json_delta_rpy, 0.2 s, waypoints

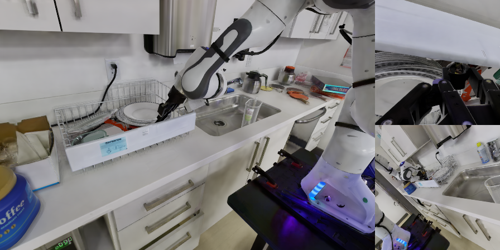R 586 323 875, 41 29 -86, -38 92 13, 32. Camera -39 691 1252, 67 -55 -50, -60 -79 7

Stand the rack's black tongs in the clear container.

{"arm": {"position": {"x": -2.3, "y": -2.2, "z": 2.7}, "rotation": {"roll": 0.0, "pitch": 0.1, "yaw": -0.1}, "grip": 0.00}}
